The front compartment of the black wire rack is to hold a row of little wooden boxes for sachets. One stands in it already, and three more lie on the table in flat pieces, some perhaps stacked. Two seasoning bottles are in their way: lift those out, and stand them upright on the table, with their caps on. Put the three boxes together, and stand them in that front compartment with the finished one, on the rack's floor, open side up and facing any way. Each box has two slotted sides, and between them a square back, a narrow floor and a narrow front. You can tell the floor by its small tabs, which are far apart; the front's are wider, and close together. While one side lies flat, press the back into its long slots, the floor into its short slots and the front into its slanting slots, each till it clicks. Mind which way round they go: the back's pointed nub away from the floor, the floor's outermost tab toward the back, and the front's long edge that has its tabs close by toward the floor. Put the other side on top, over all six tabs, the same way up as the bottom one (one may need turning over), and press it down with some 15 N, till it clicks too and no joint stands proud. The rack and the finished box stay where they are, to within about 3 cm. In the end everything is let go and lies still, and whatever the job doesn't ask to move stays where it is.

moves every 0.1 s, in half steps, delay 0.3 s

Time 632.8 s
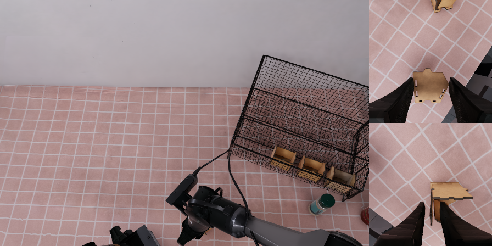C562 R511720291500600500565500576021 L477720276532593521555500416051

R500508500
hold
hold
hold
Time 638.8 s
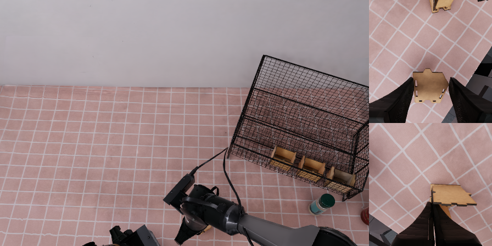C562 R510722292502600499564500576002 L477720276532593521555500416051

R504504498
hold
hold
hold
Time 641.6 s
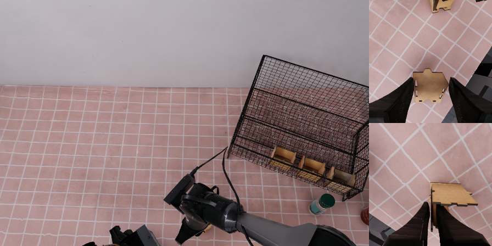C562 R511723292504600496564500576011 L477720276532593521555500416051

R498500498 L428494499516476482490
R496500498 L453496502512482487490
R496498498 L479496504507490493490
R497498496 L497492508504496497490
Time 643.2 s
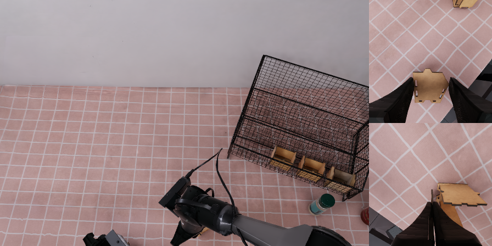C562 R508722290505600495565501576002 L465719276536588532566500425051

R498502500491508491499
R498504500495506493499
R500506500498504498499
R500506500
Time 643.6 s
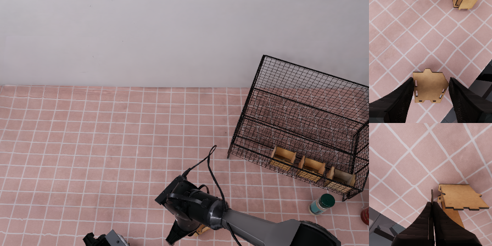C562 R507722290511599489567500574002 L465719276536587532566500425051

R500506500
R500506500
R500506500
R500504500
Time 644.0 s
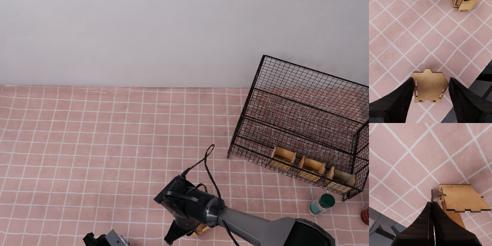C562 R507723290512599488568500574002 L465719276536587532566500425051

R500504500
R500504500
hold
hold
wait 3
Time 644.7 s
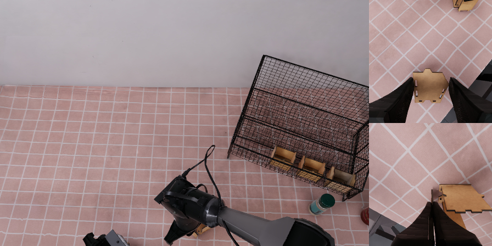C562 R507723290512599488568500573002 L465719276536587532566500425051

hold
R500502500
hold
R500502500
R500502500500500500514
R500502500500500500508
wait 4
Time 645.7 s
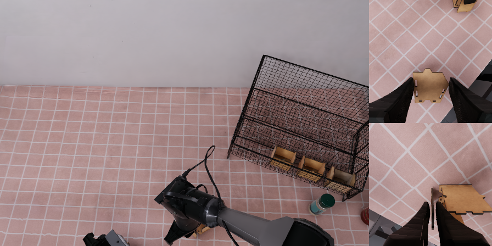C562 R507723290512599488568500573009 L465719276536587532566500425051

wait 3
R500498498502500502500
R500498498505500505500
R502496498509500509500
R500490498514500514500
R500488498516498518500
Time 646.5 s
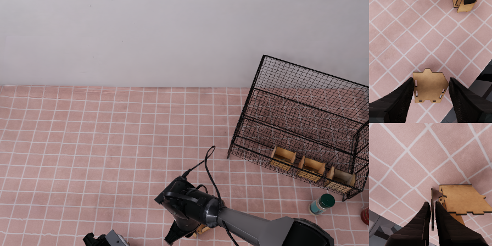C562 R507724290512599488568500573009 L465719276536587532566500425051

R500486500518498518500
R498486500518496518500
R498484500518496518500
R496484502516496516500
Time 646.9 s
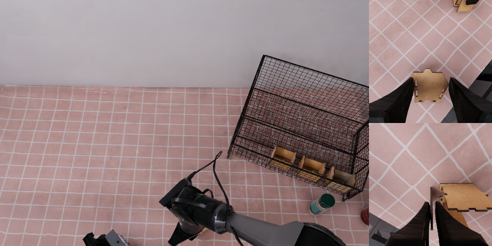C562 R508724289506600493570501572009 L465719276536587532566500425051

R496486502514496514500
R494488501511498509500
R494488501507498507500
R494488503505498505500
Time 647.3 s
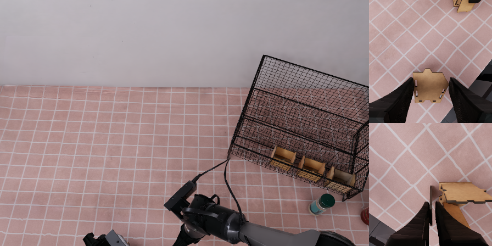C562 R509724288497600501569501572009 L465719276536587532566500425051

R496488503504496502500
R496488502
R496490502
R498494502
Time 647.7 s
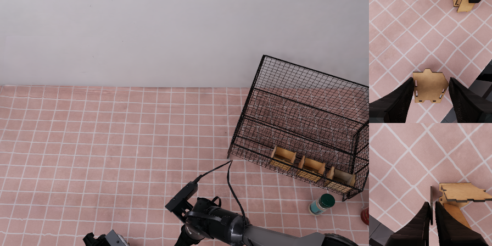C562 R509724288496600503569501572009 L465719276536587532566500425051

R498496502
hold
hold
hold
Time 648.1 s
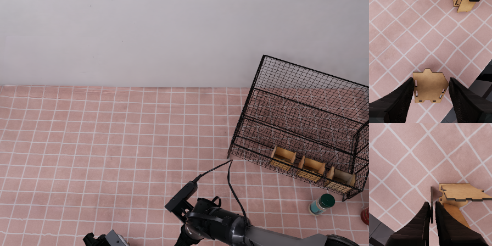C562 R508723289495600504568500573009 L465719276536587532566500425051

R498498502498500498500
R498498502495500493500
R498500504493500491500
R502504500491500489500
R504510498489500489500
R504510497491502491500
R505512495493502495500
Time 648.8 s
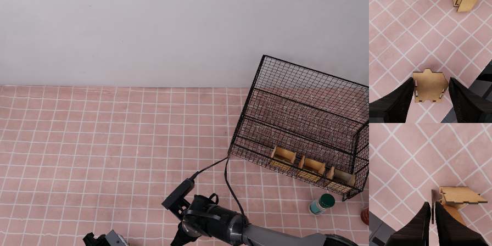C562 R507721290496600504568500573009 L465719276536587532566500425051

R504512497494502497491
R504512497494502497491
R504512497
R504510497
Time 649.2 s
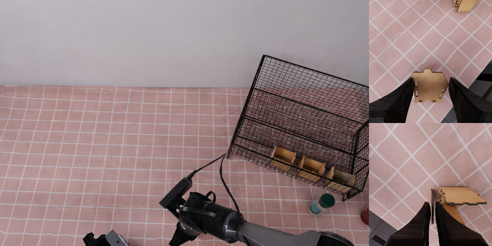C562 R506720290499600502568500574002 L465719276536587532566500425051

R504510497
R504510497
R504510497
R504508497
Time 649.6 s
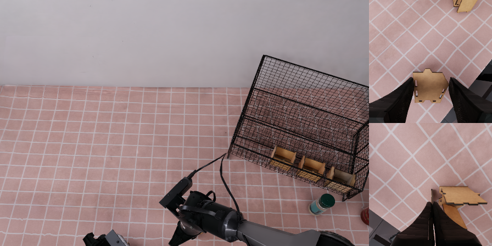C562 R506720290498600501568500573002 L465719276536587532566500425051

R504508497
R504508497
R504508497
R504508497
R504508497
R504508497
R504508497
R504508497
R504508497
R504508497
R504508497
R504508497
R504508497
R504508497
R504508497500500498514
R504508497500500498508
R504506497
R498492502
R491484505
